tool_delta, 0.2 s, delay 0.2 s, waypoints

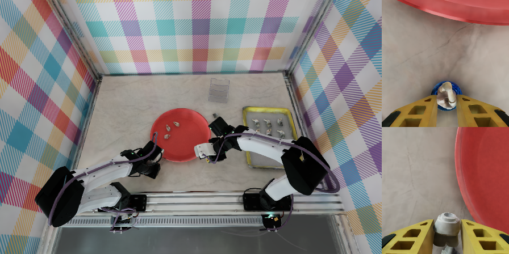R 56 874 359, -47 88 0, -28 -14 95, 23. L -194 928 316, 10 97 22, 91 0 -42, 17. Camera 946, -2 86 50, 100 2 0

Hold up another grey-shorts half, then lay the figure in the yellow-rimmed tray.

R520543479447531562477 L500500500500500500483
